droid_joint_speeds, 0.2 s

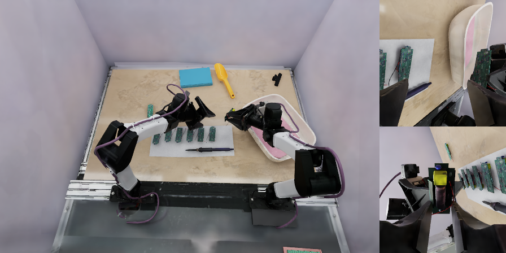R joints 8 82 36 19 -40 81, 333 -120 165, 58 73 -36, -35 -18 -92, 28. L joints -34 97 57 3 16 -67, 335 -12 131, 48 -66 -58, 18 -57 80, 85. Camera -163 24 977, 47 4 -88, 5 -100 -2

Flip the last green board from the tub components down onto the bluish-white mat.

[0.24, 0.94, 0.13, 1.86, -0.65, 0.30, 0.89, 0.40, 0.07, -0.73, 1.67, 0.78, -0.65, 0.03]
